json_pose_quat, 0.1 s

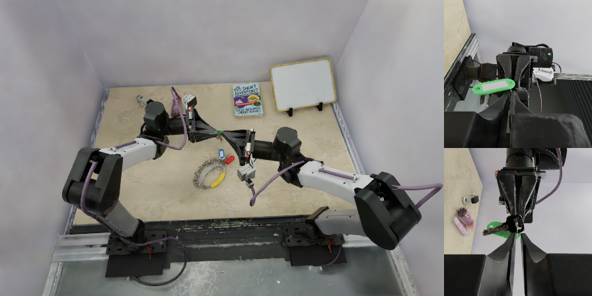R 268 -13 261, 20 98 -1, 1 1 100, 7. L 286 21 259, 6 -100 -2, 1 -2 100, 2. Camera -149 13 879, 52 -2 -86, -4 -100 -1
{"right": {"position": [0.268, -0.013, 0.261], "rotation": [0.069, 0.075, 0.707, 0.700], "gripper": 0.007}, "left": {"position": [0.286, 0.021, 0.259], "rotation": [0.701, 0.712, 0.026, 0.017], "gripper": 0.002}}

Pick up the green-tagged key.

{"right": {"gripper": 0.012}, "left": {"gripper": 0.000}}
